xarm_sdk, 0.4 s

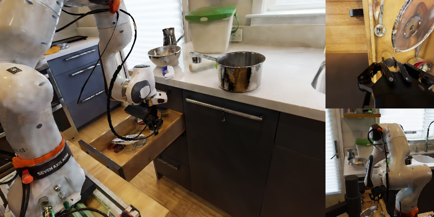R 457 67 -241, -1 1 -100, 4 100 1, 33. Camera -73 -554 366, 61 61 -51, 64 -75 -14
arm.set_servo_cartesian([457.1, 67.4, -240.5, 179.7, -0.6, 178.0])
arm.set_gripper_position(317)

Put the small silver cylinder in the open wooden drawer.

arm.set_servo_cartesian([461.5, 70.5, -248.0, 180.1, -0.1, 179.3])
arm.set_gripper_position(0)
